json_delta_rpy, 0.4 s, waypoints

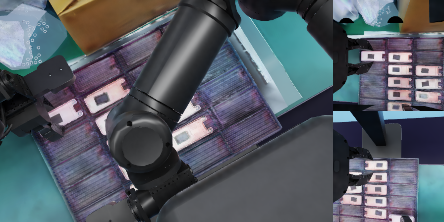R 136 60 42, 2 -1 -100, 100 1 2, 50. L 358 205 43, 1 0 -100, -100 0 -1, 43. Camera 154 35 755, 14 -8 -99, -49 -87 0

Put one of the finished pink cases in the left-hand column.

{"right": {"position": {"x": -7.0, "y": 7.5, "z": -6.6}, "rotation": {"roll": 0.2, "pitch": 1.0, "yaw": -0.1}}, "left": {"position": {"x": -1.3, "y": 6.7, "z": -4.6}, "rotation": {"roll": 0.0, "pitch": 0.0, "yaw": -0.4}, "grip": 0.30}}
